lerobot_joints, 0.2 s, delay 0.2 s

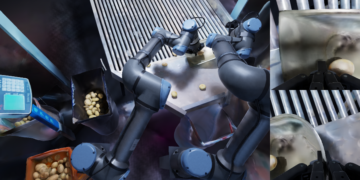R joints -103 -127 -82 -41 96 -15, 734 -530 97, 34 2 -94, 5 -100 0, 7. L joints -118 -154 -43 -58 71 -41, 711 -377 35, 7 -42 -91, 16 -89 42, 0. Camera -17 18 1014, 40 2 -92, 4 -100 0
{"right_j1.pos": -102.8, "right_j2.pos": -127.3, "right_j3.pos": -82.3, "right_j4.pos": -40.9, "right_j5.pos": 95.7, "right_j6.pos": -15.5, "right_grip.pos": 8, "left_j1.pos": -117.6, "left_j2.pos": -153.6, "left_j3.pos": -42.7, "left_j4.pos": -57.8, "left_j5.pos": 70.7, "left_j6.pos": -41.1, "left_grip.pos": 1}

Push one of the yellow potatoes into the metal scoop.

{"right_j1.pos": -102.1, "right_j2.pos": -126.5, "right_j3.pos": -83.5, "right_j4.pos": -40.4, "right_j5.pos": 95.4, "right_j6.pos": -14.6, "right_grip.pos": 0, "left_j1.pos": -118.3, "left_j2.pos": -155.0, "left_j3.pos": -38.4, "left_j4.pos": -60.5, "left_j5.pos": 70.9, "left_j6.pos": -41.8, "left_grip.pos": 0}
